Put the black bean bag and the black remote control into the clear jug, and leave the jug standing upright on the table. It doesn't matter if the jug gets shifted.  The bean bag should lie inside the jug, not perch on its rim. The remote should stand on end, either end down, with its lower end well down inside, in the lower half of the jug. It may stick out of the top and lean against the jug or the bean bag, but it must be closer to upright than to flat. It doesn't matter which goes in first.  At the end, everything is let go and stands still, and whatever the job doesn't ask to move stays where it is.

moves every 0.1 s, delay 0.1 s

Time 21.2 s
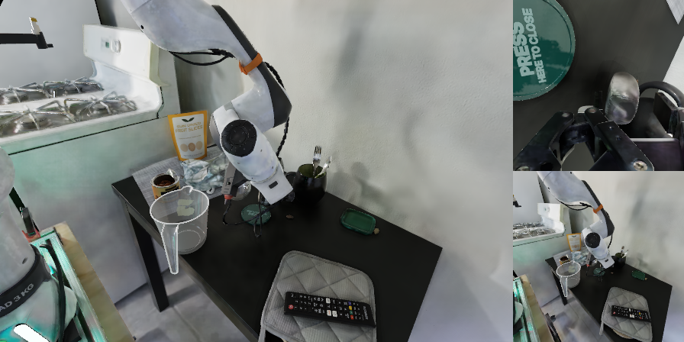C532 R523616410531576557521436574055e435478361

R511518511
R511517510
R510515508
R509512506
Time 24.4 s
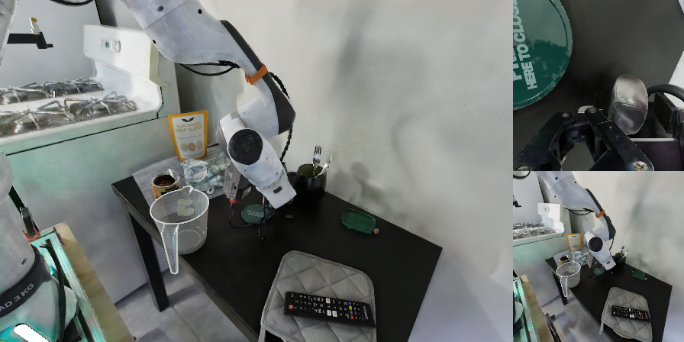C532 R526621413531576557521436574055e437483365

R500500501500499500460
R500500501500499500460
R500500501500499500460
R500500501500499500468
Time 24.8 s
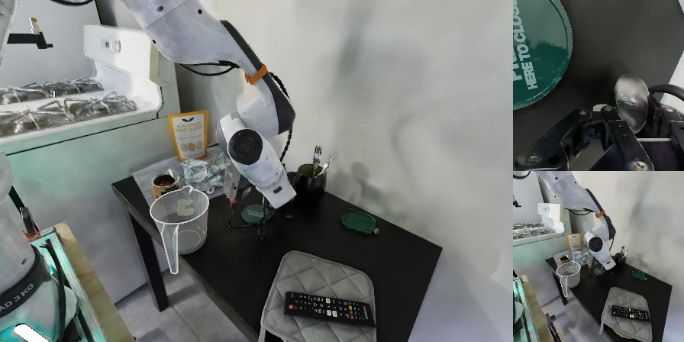C532 R526621413531576557521436574030e437483365

R500500501500499500472
R500500501500499500471
R500500500500499500472
hold
hold
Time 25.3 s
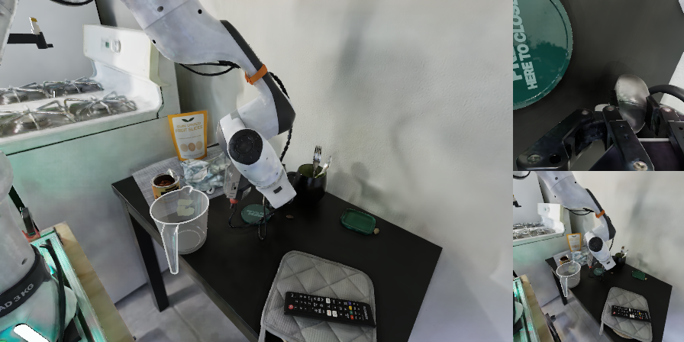C532 R526621413531576557521436574028e437483365

hold
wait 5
R498492495
R495484491
R489468482
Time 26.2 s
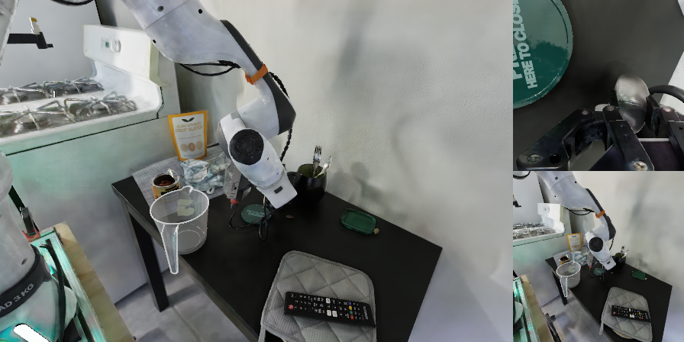C532 R526620413531576558520436574028e437482364

R485455475499500500490
R475445469494496500490
R465438468490493501490
R458441472487489501490
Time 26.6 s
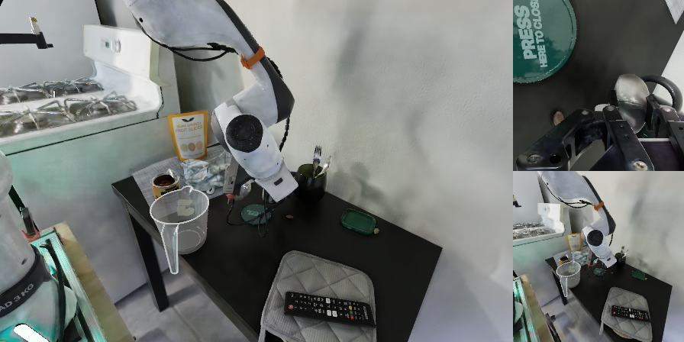C532 R523611406528578556516439577028e434474356

R453447477485487501490
R451455479484486500490
R455465481485487500490
R463474485489491500490
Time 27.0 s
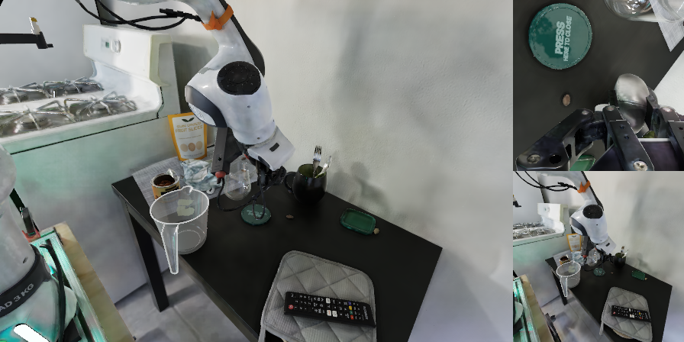C532 R512596400520587546502452588028e426462339

R468479484490493500490
R475485485492495500490
R471483483490493500490
R477486487493495500490
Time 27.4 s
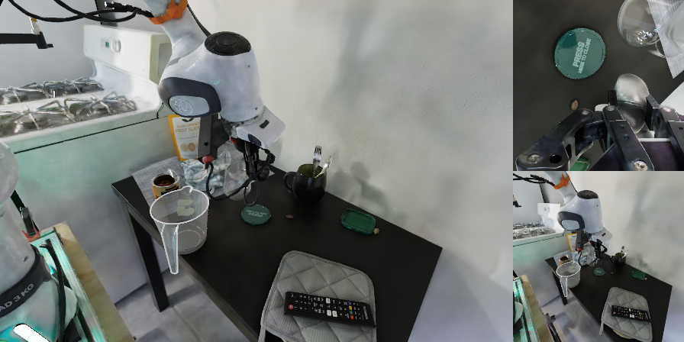C532 R503590396514592537491464593028e422457325

R472484484491493500490e483494456
R466482480489490501490
R472485484491493501490
R469486481491492501490
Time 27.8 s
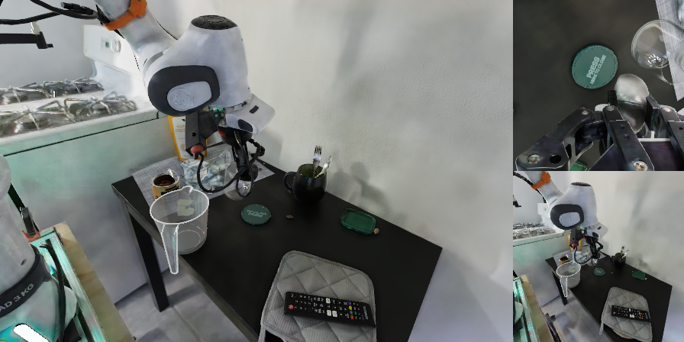C532 R495587391512595527480475595028e418456314

R466488479489491501490
R471492483490493501490
R469494481489492501490
R466496478488491501490
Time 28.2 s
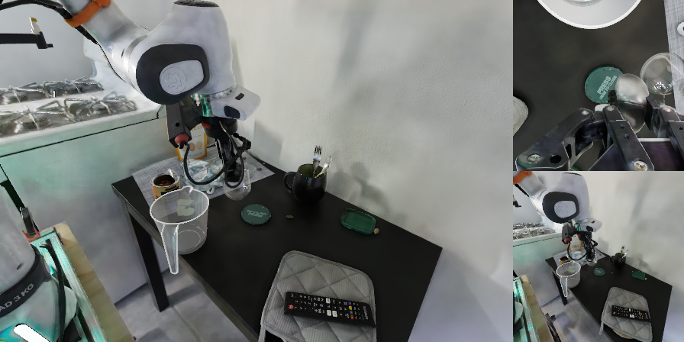C532 R486584385509598518469486594028e411455306

R471497480489492501490
R468497479489491500490
R466497477488490500490
R470497480489492500490
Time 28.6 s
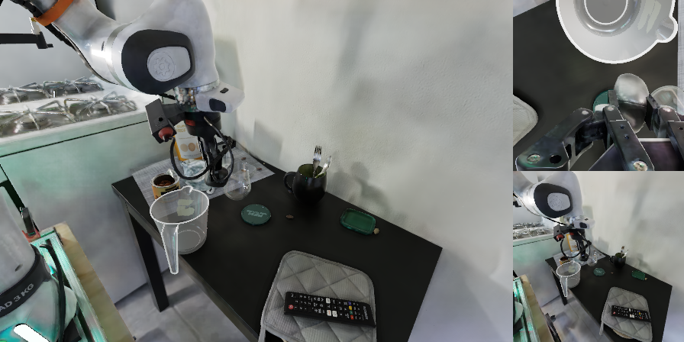C532 R477584379507600506458497590028e406456300

R471498481491493500490
R474498483492495500490
R476499484493496500490
R479499486494496500490
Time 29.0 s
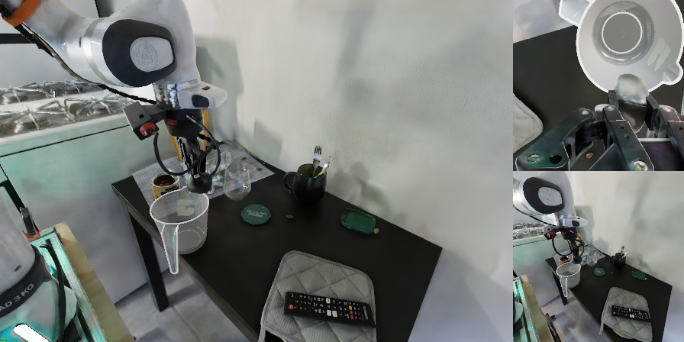C532 R468584373507600497449507585028e401457295

R484499490496498500490
R487499493497499500490
R489499495497499500490
R490499496
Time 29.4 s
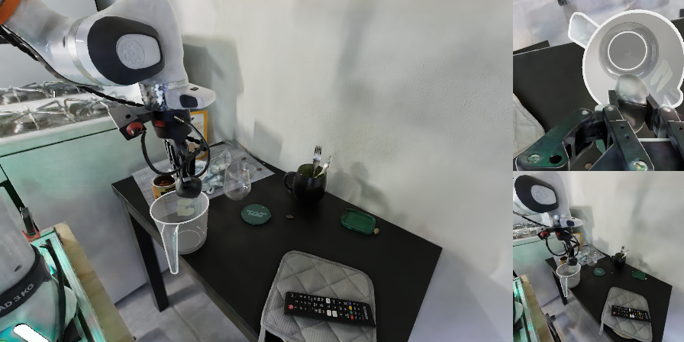C532 R463584369508599492445511583028e398458292

R490499496498500500490
R490499496498500500490
R490499497498500500490
R492499498
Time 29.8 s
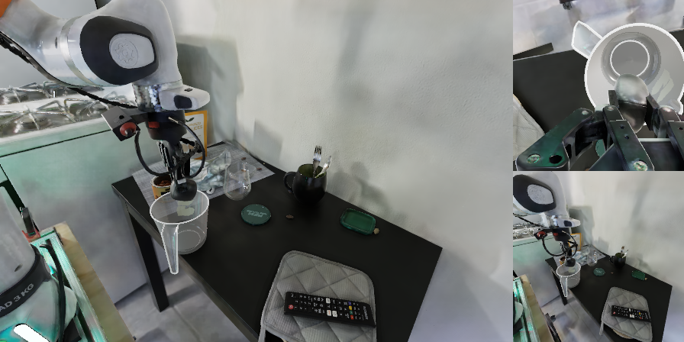C532 R461585367508599490443513581028e397458290

R494499500
R496498502
R497498503
R498498503
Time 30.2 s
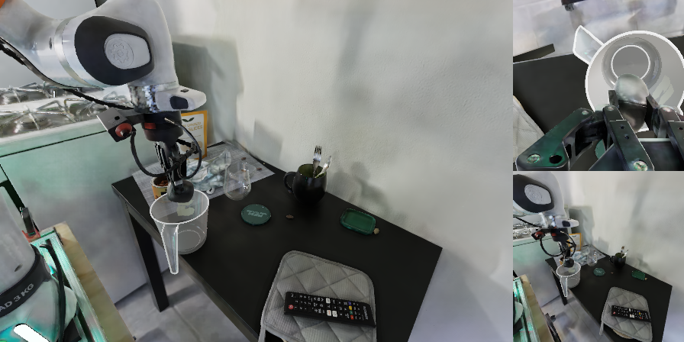C532 R460585366508599489442514580028e396459289

R498498503
R498499503
R499499503
R500499503
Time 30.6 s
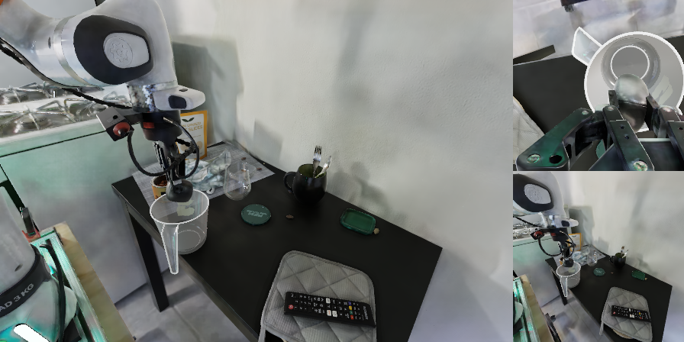C532 R459585367508599489443514581028e396459289

R501499502
R501499501
hold
hold
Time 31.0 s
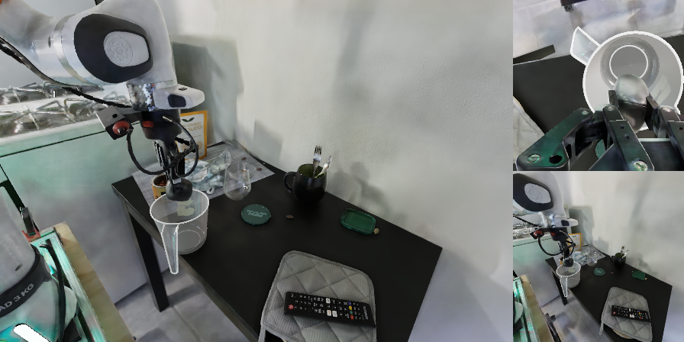C532 R459584367508599489443514581028e396459289

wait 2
R500509501499500500490
R500517501
R500532501498500499490
R501545503
R501540502
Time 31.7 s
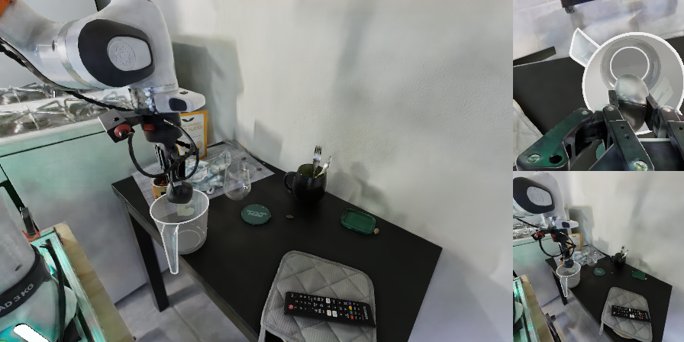C532 R459588367508599488444515581028e398458292

R501543501498499499490
R502541500
R503539500
R503536498
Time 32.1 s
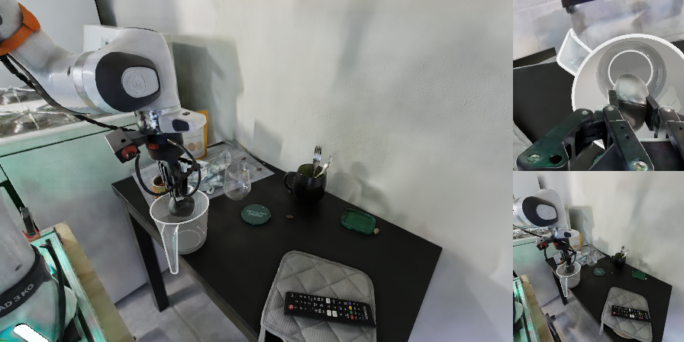C532 R459598368509599486443517581028e404455303

R503532497
R503527497
R502522498
R501518499
